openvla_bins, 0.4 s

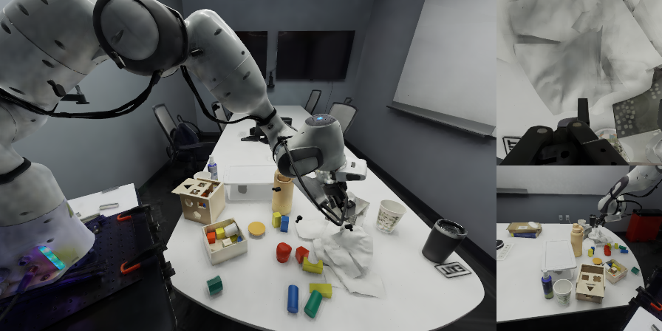R 304 154 624, 38 77 51, -26 -44 86, 56. Camera 595, 0 -89 -45

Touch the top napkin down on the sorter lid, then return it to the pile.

139 158 146 128 119 124 163
